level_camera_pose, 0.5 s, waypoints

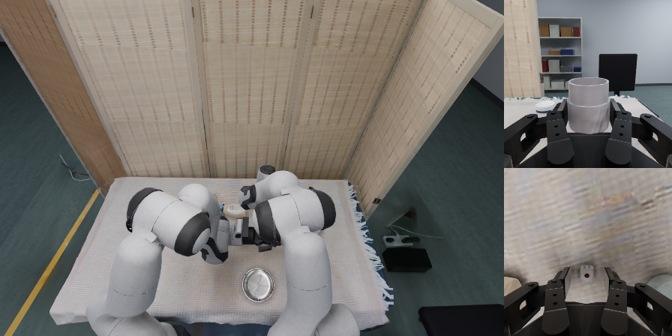R 89 1112 706, 0 100 0, 95 0 -32, 40. L 142 986 502, 100 0 -3, -3 0 -100, 45. Camera 1141, 2 74 67, 100 -3 0
R522778427500600500595500468040 L535747376600500497497500400045

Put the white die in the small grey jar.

R522778427500600499595500469000 L535747375600500497497500400005
